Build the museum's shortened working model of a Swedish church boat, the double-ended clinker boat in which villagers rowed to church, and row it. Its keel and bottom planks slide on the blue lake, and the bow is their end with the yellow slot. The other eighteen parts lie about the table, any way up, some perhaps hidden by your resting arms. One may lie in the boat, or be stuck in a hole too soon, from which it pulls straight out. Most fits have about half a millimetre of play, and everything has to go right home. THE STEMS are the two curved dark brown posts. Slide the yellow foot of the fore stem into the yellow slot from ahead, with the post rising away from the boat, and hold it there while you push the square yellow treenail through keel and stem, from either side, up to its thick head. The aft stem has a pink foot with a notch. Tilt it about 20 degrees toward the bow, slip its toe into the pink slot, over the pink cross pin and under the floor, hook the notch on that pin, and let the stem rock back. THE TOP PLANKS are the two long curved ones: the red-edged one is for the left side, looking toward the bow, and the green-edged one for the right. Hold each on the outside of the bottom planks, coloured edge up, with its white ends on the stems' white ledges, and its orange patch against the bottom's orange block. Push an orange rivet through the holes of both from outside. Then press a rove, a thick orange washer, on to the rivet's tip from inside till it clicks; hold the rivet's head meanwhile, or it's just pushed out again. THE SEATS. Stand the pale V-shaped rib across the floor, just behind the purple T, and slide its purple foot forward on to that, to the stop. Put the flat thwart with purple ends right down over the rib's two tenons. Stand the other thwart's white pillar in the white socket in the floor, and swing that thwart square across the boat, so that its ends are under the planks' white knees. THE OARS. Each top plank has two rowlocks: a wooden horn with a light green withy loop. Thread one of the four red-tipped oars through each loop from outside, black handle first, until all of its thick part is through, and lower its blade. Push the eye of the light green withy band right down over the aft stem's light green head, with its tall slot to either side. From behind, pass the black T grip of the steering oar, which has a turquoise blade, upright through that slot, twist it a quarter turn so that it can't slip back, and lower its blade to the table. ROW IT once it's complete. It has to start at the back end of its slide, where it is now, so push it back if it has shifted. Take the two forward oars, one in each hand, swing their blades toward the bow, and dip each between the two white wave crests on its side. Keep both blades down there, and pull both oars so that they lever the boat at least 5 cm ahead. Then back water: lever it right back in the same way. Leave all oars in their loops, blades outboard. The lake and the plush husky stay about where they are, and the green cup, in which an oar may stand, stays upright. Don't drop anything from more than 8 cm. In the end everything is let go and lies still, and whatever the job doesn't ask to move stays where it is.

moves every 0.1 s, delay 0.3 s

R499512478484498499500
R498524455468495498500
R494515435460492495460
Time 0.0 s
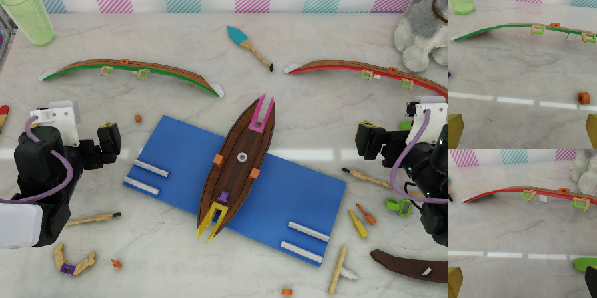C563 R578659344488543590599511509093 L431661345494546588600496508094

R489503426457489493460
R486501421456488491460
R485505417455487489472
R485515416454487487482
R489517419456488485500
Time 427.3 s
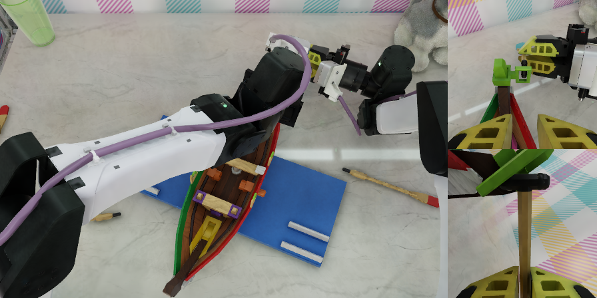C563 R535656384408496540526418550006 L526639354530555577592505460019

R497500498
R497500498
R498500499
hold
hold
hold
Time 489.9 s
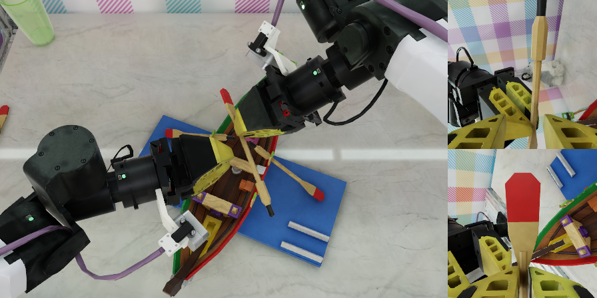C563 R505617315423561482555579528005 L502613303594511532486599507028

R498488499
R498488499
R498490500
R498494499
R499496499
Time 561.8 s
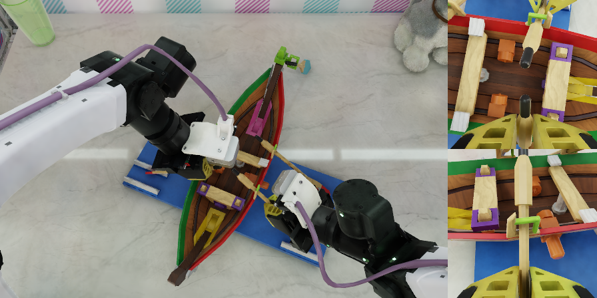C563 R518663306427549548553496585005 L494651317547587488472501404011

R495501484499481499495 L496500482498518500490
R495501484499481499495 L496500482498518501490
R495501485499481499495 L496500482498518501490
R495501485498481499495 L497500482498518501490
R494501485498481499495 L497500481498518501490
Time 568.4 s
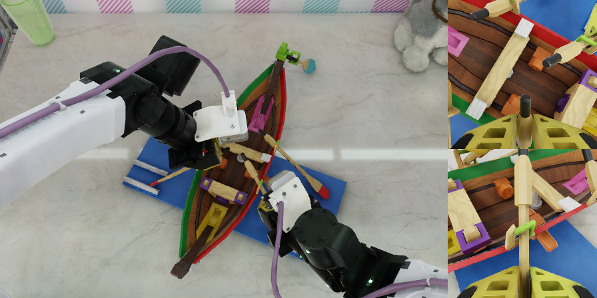C563 R518662309453549573582495556005 L497650324550586505511499401011

R501502499 L498502499
R501502499 L498502499
R501502499 L498502499
R501502499 L498501499
R501502499 L499501499
R501502499 L499501498
R501502499 L499501499
R501502499 L498501499
R501502499 L499501499
R501502499 L499501499
R501502499 L499501498
R500501500
R499500500
R499500500500500500516 L499501499499501501520
R499500500500500500516 L499501499499501501520
R499499500500500500512 L500500498499501501516
R497494501 L502499498
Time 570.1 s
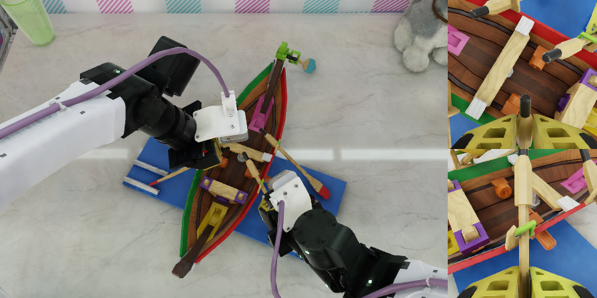C563 R519662309454549574583496555006 L497651324550587505511500401012

R496491502503499502500 L503499498
R496491503503499503500 L503498499
R496491503503499503500 L503498500
R496491503503499503500 L503498501
R496491503503499502500 L504498501
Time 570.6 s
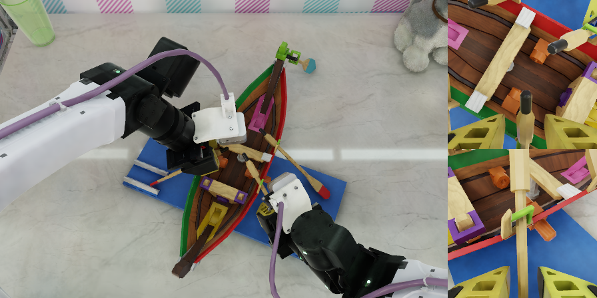C563 R519664308455552573584495555020 L496651324547588505511500401030

R497492502502499502500 L504497501
R497493502 L504495501
R497494502 L503495502
R497495501 L503496501
R498496501 L502498500
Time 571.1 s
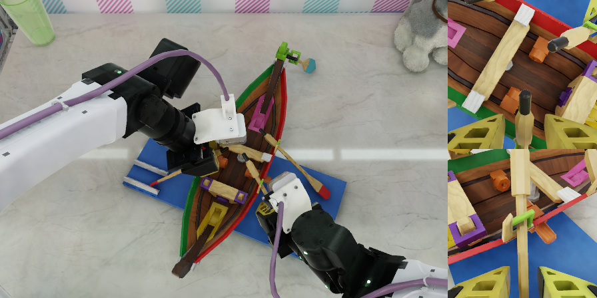C563 R519664308455551573584496555020 L496652324547588505511499401030

R498497501
R498498500
R498499500
R498499500
R498499500
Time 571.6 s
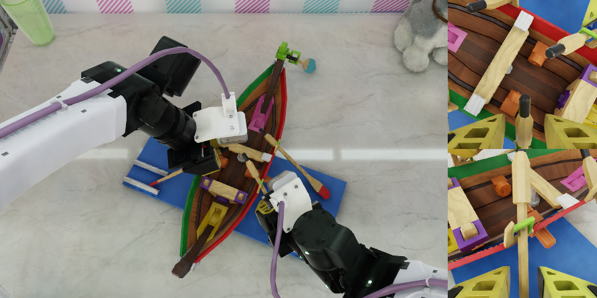C563 R519662309454550574583495555020 L497651324548587504510499401030

R498499499
R498499500
hold
hold
hold
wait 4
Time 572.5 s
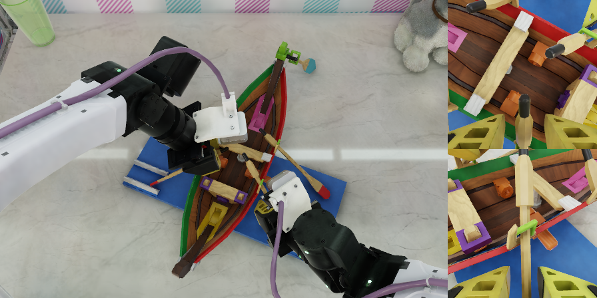C563 R518662309453549573583496556020 L497651324548587504510499401030

R514506489497502495500 L492491497498499501500
R527511478494504490500 L483482493496498502500
R543508469489507483500 L474473491494490504500
R557512464485509476500 L466467490493482506500
R573505471478513471500 L450462487493471508500
R581493481474516470500 L436461486492462511500
R584482492472518474500 L423467485492456512500
R584482495469517478500 L417475482491453513500
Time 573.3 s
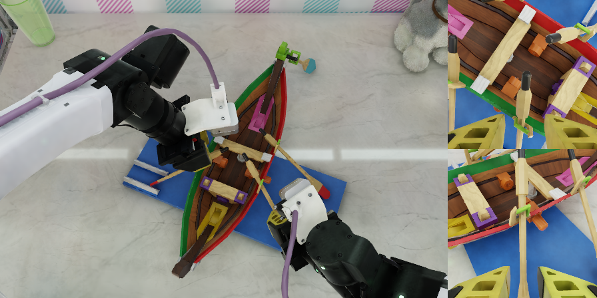C563 R525656301457556571583495555020 L491645323546589504519494402030

R581488495464516482500 L415484480490452513500
R576489495462514487500 L414492478489452513500
R571492499462515493500 L415499478489452512500
R566494501462516498500 L417502478490452512500
R553504501465515502500 L423506480492454511500
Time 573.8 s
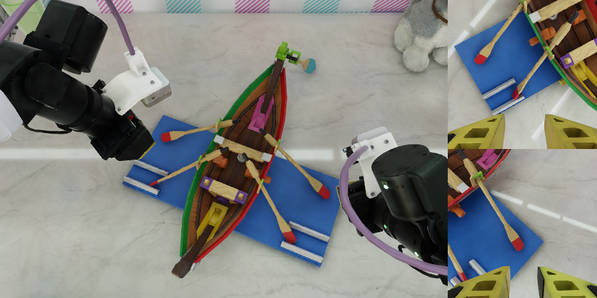C563 R550639306483575565594492534020 L469631322535592519561493421030

R540507501471515505500 L429509481493455510500
R523517495477510505500 L443514484495461509500
R513522492481508504500 L455517486496467508500
R504520488486504503500 L472518487496477507500
R501515488489502502500 L481516490498484506500
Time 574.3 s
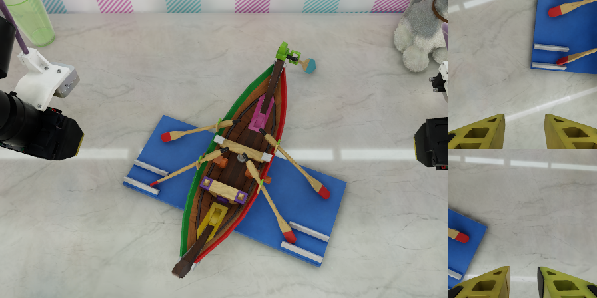C563 R579631316501593538600498503020 L438629319513596525596494473030

R500511489491501501500 L487510493500490506500
R501510489491501501500 L489506495501493506500
R501510489491501501500 L489502497502495506500
R501510489491501501500 L490501497502496505500
R501509490493501501500 L490502496502497505500
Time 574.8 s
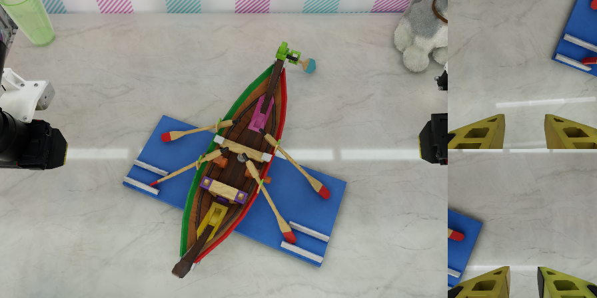C563 R581634316500595531600500500020 L431635316505598521600496495030

R500505493495501500500 L491502496501497505500
R500503496 L492501496501497504500
R500502498 L494500499501498503500
L496501499
L498501500
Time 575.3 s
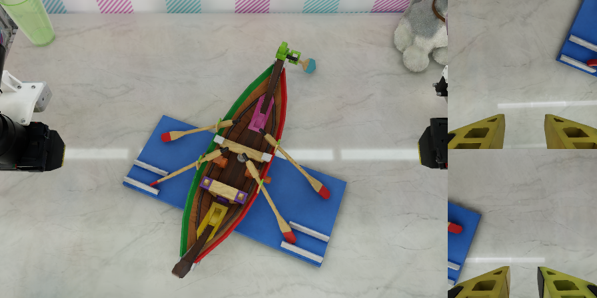C563 R581636314499597525600501499020 L430635315502598522600499497030

hold
hold
hold
hold
hold
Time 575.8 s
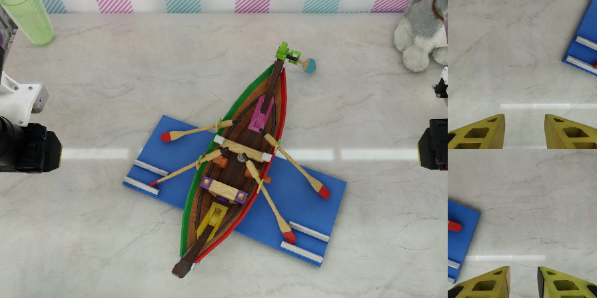C563 R581636314499597524600501499020 L428635315499597523600501498030

hold
hold
hold
hold
hold
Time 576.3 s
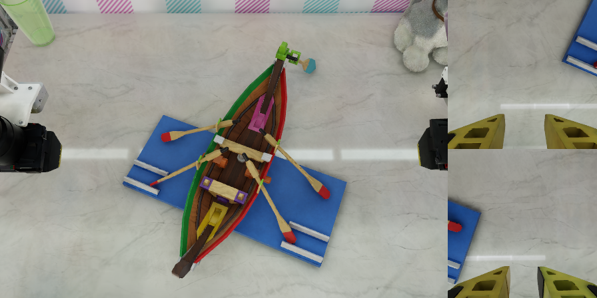C563 R581636314499597524600501498020 L428635315499597523600501499030

hold
hold
hold
hold
hold
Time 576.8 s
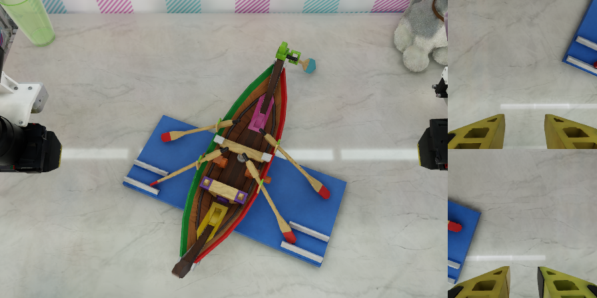C563 R581636314499597524600501498020 L428635315499597523600501499030

done
